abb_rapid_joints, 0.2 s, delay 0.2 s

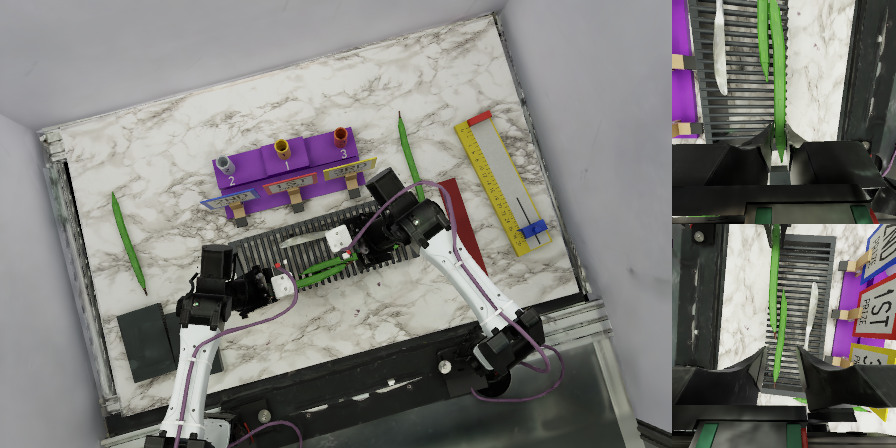R joints 21 101 91 -66 -45 -70, 303 -79 179, -11 73 -68, 99 12 -3, 50. L joints -21 91 70 -55 39 59, 265 121 125, -5 -65 -76, -99 -6 11, 16. Camera 236 -21 1342, 11 -3 -99, -27 -96 0
T_ROB_R: MoveAbsJ [21.4,101.4,91.0,-66.1,-45.1,-69.7], vmax, fine, tool0;
T_ROB_R: g_MoveTo 49.6;
T_ROB_L: MoveAbsJ [-20.6,91.4,69.9,-54.6,39.3,59.1], vmax, fine, tool0;
T_ROB_L: g_MoveTo 16.1;

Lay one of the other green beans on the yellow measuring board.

T_ROB_R: MoveAbsJ [24.7,99.9,84.8,-56.4,-46.3,-65.8], vmax, fine, tool0;
T_ROB_R: g_MoveTo 49.8;
T_ROB_L: MoveAbsJ [-21.2,91.1,72.7,-50.6,42.0,59.3], vmax, fine, tool0;
T_ROB_L: g_MoveTo 0.0;
